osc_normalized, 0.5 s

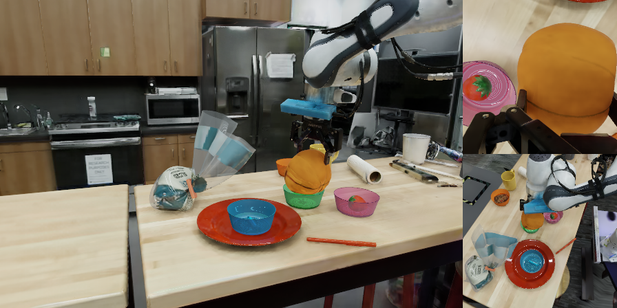R 499 -41 137, 9 0 -100, 98 21 8, 82. Camera -63 645 373, 79 -57 -24, -59 -81 -1

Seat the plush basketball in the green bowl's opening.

[0.002, -0.001, -0.063, 0.002, -0.001, -0.003, -0.36]
